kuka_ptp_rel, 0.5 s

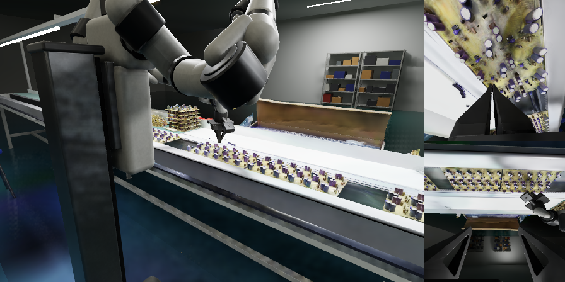R joints 47 77 108 -142 22 -68 -91, 274 -245 313, 54 1 -84, -2 100 0, 89. L joints -54 21 -77 -95 -31 39 -74, 431 -1 42, 6 9 -99, -86 50 -1, 3. Camera -376 -634 334, 74 62 -28, 64 -77 0

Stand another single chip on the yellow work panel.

R: GRIP(89.2)
L: PTP_REL {A1 1.46, A2 -1.24, A3 -0.54, A4 1.39, A5 -0.79, A6 0.56, A7 0.78}
L: GRIP(0.0)
